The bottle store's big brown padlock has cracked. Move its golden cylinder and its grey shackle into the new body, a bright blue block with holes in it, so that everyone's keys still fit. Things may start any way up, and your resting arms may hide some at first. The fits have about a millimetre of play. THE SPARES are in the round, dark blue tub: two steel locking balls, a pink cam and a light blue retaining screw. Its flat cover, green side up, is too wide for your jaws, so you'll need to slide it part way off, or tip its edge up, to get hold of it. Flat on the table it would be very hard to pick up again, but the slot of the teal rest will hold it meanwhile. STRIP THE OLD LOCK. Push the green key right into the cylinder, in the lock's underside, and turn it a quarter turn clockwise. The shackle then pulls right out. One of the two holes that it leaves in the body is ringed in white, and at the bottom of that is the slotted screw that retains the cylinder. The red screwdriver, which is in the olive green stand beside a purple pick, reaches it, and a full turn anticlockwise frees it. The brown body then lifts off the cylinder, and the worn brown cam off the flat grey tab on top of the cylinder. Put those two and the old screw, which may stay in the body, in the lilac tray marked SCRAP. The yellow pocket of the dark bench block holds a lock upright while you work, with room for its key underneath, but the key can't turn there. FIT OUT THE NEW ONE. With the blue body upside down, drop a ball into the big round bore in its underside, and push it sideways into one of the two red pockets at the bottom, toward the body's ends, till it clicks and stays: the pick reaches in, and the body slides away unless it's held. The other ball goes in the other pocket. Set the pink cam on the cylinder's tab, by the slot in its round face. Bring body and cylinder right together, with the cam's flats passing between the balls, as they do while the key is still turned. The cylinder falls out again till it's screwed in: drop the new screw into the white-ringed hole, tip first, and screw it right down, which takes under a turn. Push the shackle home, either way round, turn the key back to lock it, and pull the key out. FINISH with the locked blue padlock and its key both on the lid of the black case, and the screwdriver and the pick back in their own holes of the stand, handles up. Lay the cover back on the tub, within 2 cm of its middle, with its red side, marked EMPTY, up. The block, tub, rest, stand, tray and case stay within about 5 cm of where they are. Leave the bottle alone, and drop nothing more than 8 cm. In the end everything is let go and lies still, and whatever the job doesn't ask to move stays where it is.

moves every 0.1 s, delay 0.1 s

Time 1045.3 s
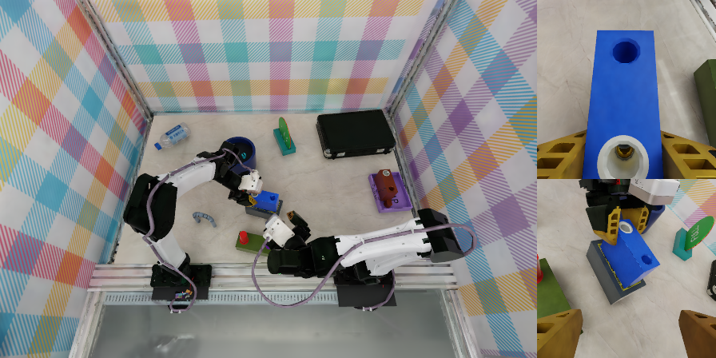C560 R503697325466552578567455559069 L489718354568571481472500404040

L499498502501501504490
L499498502501501504490
L499498502501501504490
L499498502501501504490
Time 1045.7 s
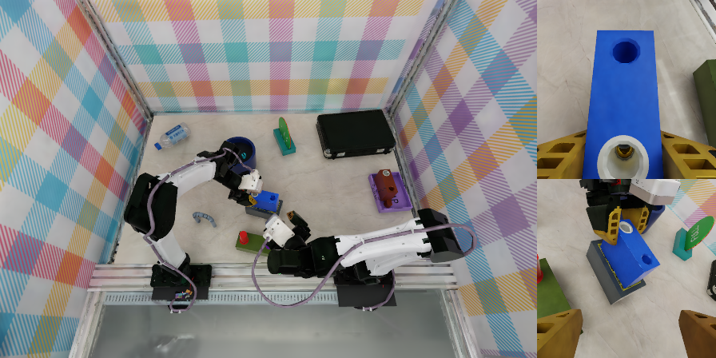C560 R503697325466552578567455559069 L489718354568571480472499404040

L499499501501501503490
L498499501
L498500501
hold
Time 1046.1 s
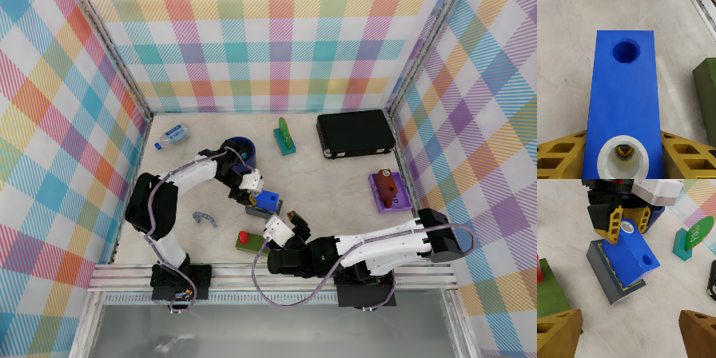C560 R503697325466552578567455559069 L489718354566573480471500404040

hold
hold
hold
L500503501
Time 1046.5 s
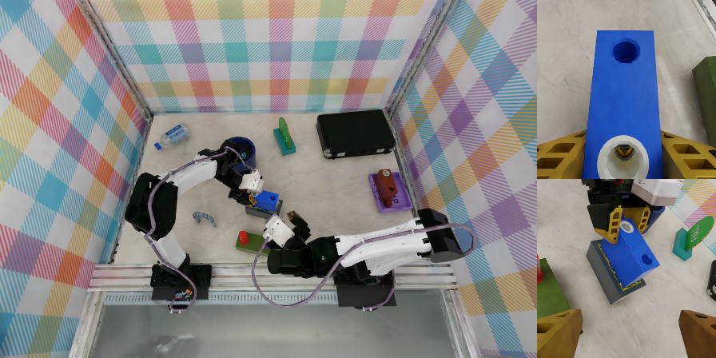C560 R503697325466552578567455559069 L489718354566573480471500404040

L500506501
L500507500
L501510501
L501513500
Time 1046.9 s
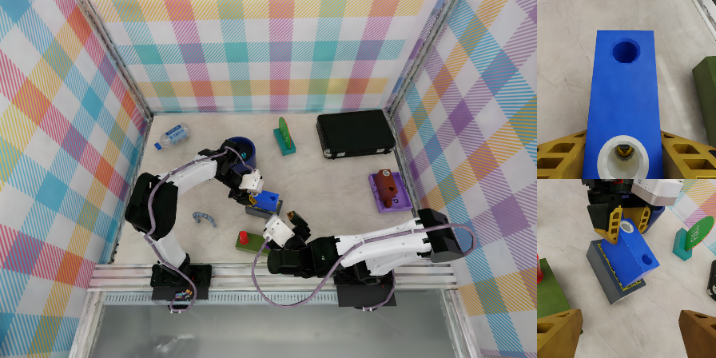C560 R503697325466552578567455559069 L489718354566573480471500404040

L500514500
L500512500
L500507499
L500506499
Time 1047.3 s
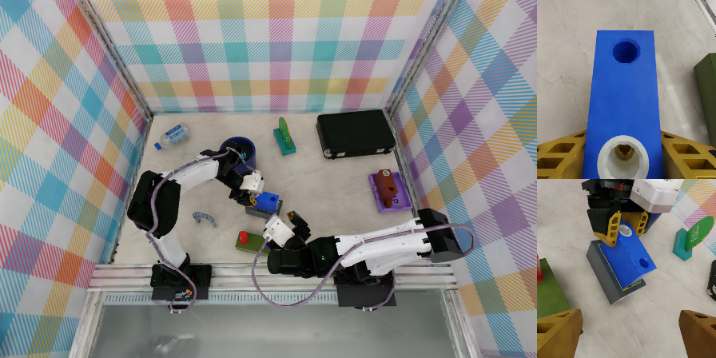C560 R503697325466552578567455559069 L489720354565573479471498404040

L500506499
L500506499
L500505499
L499505500
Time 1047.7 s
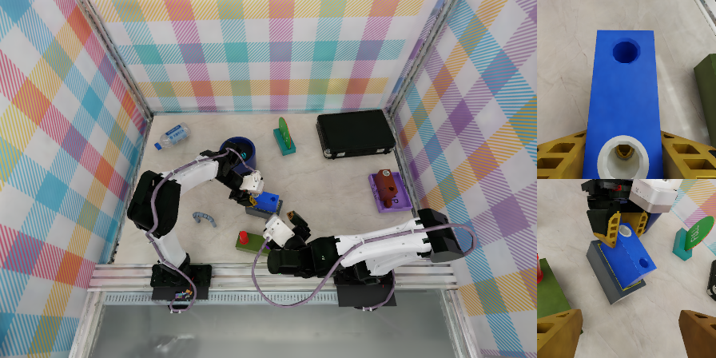C560 R503697325466552578567455559069 L489720354566572479471498404040

L499504500
L499504500
L499504500
L499504500
L499504500
L499504500
L499504500
L499504500
L499504500501499501521
L499504500501499501521
L499504500501499501519
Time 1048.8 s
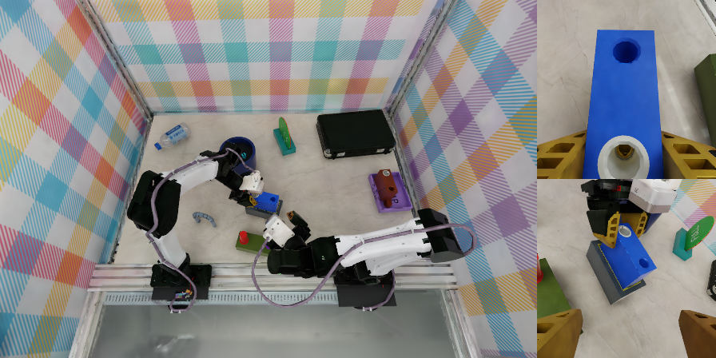C560 R503697325466552578567455559069 L489721355566573481471501404059

L499500497
L500498495
L499498494
L491488497
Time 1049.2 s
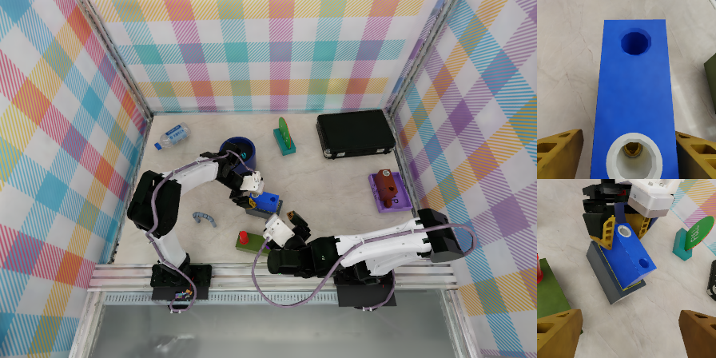C560 R503697325466552578567455559069 L489722355565573482472501404059

L482478499
L472467505
L466455513501500499500
L473460525501498501500
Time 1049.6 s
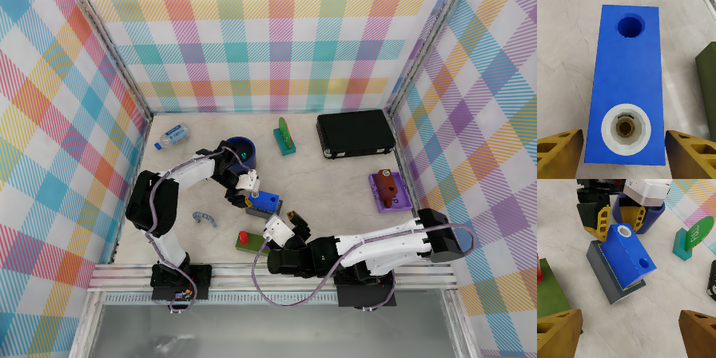C560 R503697325466552578567455559069 L482718358564574482475498403059

L480472528499496503500
L485486533498495505500
L487500536495493507500
L488507539494491509500
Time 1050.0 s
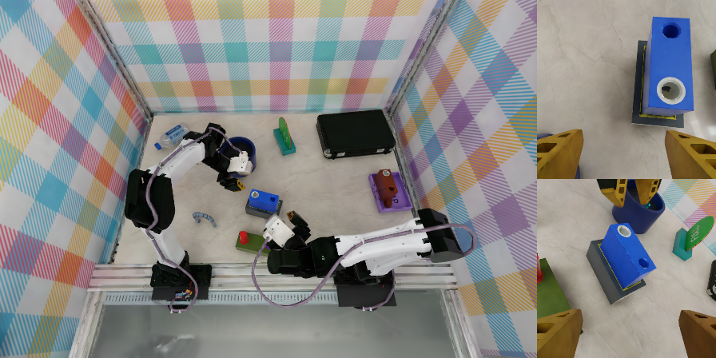C560 R503697325466552578567455559069 L478711370564576488480501402059

L490505541495490509500
L491502542496488509500
L491501543496487508500
L490502544496487508500
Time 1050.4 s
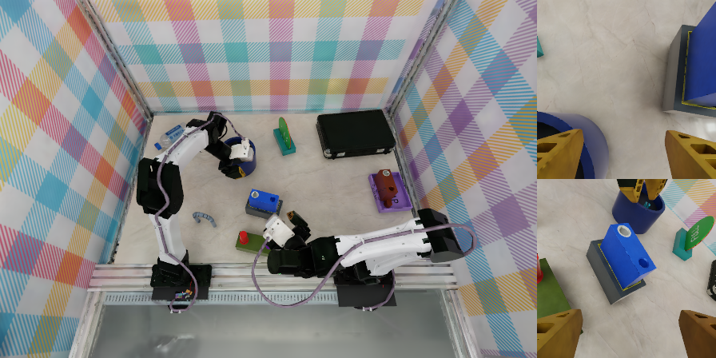C560 R503697325466552578567455559069 L477711385559580494490500400059

L491503529495490506500
L490505527496490506500
L489506524495490507500
L490505530497490506500
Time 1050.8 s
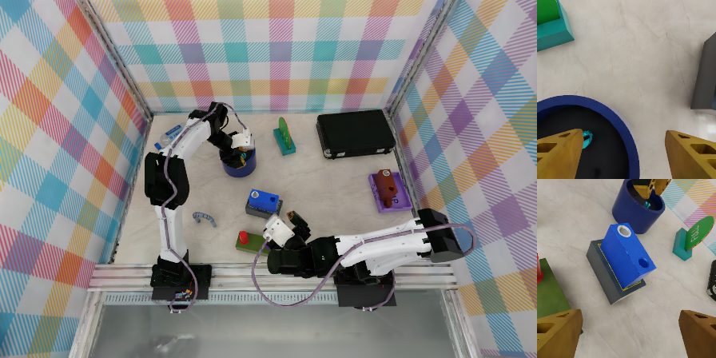C560 R503697325466552578567455559069 L477712395555583499499499400059

L489506528497491506500
L489507520497492505500
L490510513497494504500
L492513507497496503500
